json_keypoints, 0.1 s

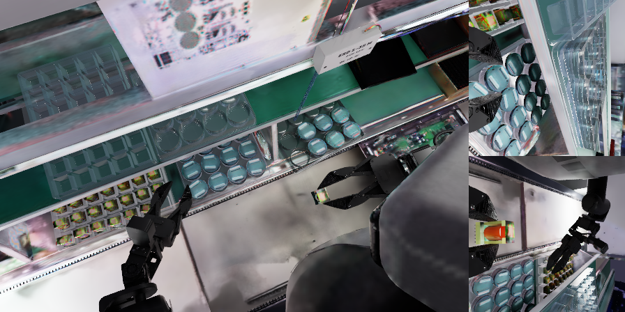R 178 -64 226, 8 87 -49, 100 -7 5, 31. L 355 259 116, 73 -54 -42, -58 -81 3, 42. Camera 163 171 852, 28 -11 -95, -38 -93 0
{"right": {"points": [167.8, -167.7, 285.4, 152.3, -62.1, 224.9, 203.0, -65.4, 227.5]}, "left": {"points": [267.9, 323.6, 166.6, 337.6, 233.7, 117.4, 373.4, 283.7, 115.4]}}

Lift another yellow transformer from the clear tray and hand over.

{"right": {"points": [167.9, -167.5, 285.5, 159.0, -62.3, 225.4, 196.5, -64.8, 227.3]}, "left": {"points": [245.8, 378.7, 144.5, 327.4, 303.2, 89.6, 354.7, 359.0, 88.6]}}
